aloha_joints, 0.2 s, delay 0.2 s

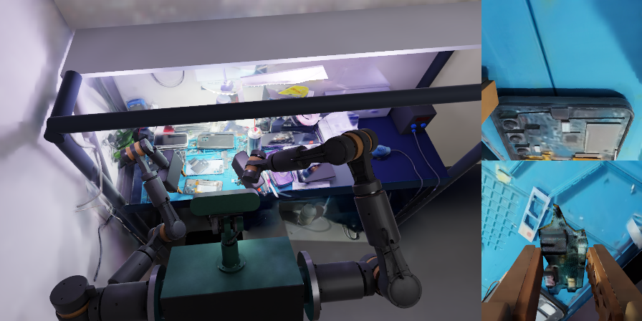R joints 64 102 126 86 131 -28 -52, 443 -57 63, 22 19 -96, -84 -46 -28, 18. L joints -6 117 57 76 34 -128 117, 480 193 18, -4 -26 -97, 98 -19 1, 72. Camera -122 -24 1111, 53 -3 -85, -9 -100 -2
[-0.112, 2.034, 0.997, 1.331, 0.586, -2.235, 2.043, 1.00, 1.120, 1.785, 2.194, 1.498, 2.290, -0.481, -0.899, 0.26]

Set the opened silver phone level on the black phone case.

[-0.110, 2.034, 0.996, 1.335, 0.591, -2.244, 2.038, 1.00, 1.118, 1.783, 2.196, 1.491, 2.289, -0.485, -0.902, 0.19]
